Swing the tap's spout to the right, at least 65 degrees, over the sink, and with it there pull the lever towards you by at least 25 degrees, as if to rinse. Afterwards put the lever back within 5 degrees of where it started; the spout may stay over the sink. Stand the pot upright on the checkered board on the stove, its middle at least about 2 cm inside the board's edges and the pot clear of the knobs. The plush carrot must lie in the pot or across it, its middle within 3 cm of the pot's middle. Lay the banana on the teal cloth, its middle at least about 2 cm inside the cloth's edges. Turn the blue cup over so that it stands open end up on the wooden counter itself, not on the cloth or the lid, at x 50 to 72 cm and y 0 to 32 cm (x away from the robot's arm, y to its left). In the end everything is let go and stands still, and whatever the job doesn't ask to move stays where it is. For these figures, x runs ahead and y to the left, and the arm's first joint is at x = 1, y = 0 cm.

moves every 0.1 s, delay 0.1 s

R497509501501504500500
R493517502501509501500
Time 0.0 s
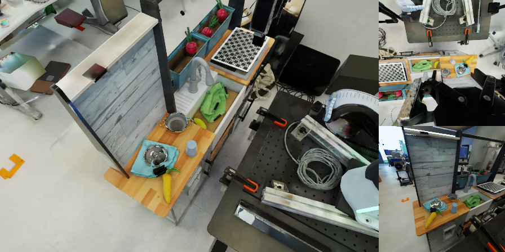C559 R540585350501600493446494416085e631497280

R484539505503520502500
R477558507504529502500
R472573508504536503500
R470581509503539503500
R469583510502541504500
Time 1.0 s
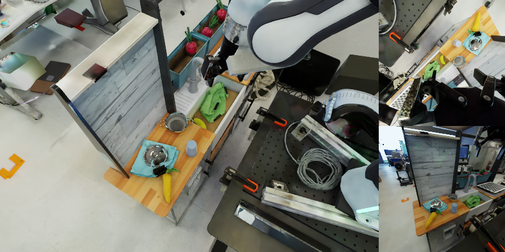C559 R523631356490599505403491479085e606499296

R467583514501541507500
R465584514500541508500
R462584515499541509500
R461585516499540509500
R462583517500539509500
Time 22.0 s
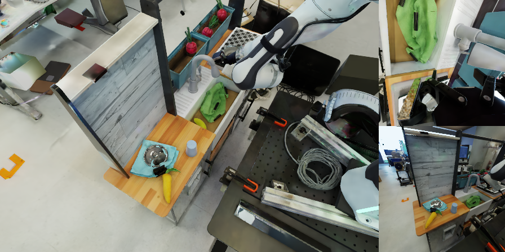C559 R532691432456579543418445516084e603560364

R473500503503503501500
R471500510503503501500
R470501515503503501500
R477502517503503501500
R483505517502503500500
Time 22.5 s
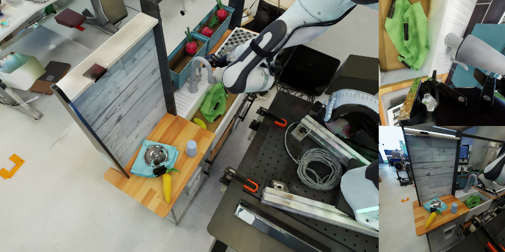C559 R522690429455578544419444516084e597560362

R491507515502503500500
R496508514502503500500
R499508513502503500500
R500507512502503500500
R500507512502503500500
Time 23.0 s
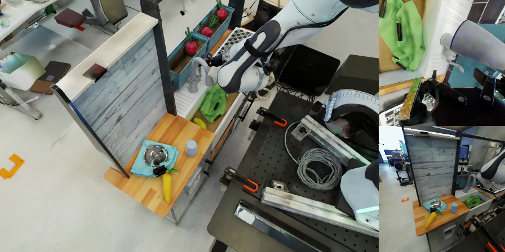C559 R519690430455578544419444515084e594561361

R500506512502503500500
R499505510
R499504507
R499502504
R500501503
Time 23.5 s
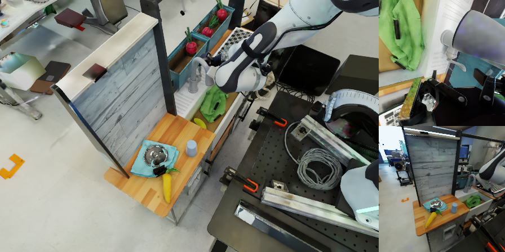C559 R519691433456577546419444517084e593563361

R501499501
R502498500
R502498499
R501499499
R501499498
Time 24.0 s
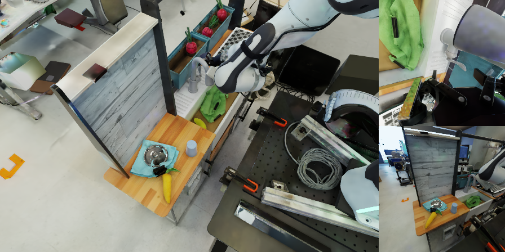C559 R518692434456577547419444517084e592564361

R501499498
R501499498
R501499498
R501499498
R501499498
R501499498
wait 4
R505498500
R509498499
R519498497
R526497495
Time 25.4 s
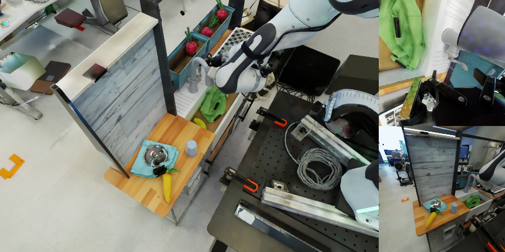C559 R519692433456577547419444517084e593564361

R532496492
R534494490
R538492483498496497500
R542489478497495493500
R544486472496493490500
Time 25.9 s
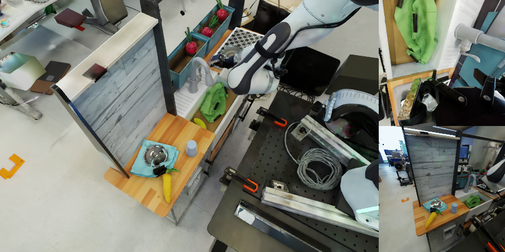C559 R532693432458577547419445518084e600562363

R547483468495492487500
R543483462494492486500
R540484457493492485500
R525485448492492484500
R512486440492493484500
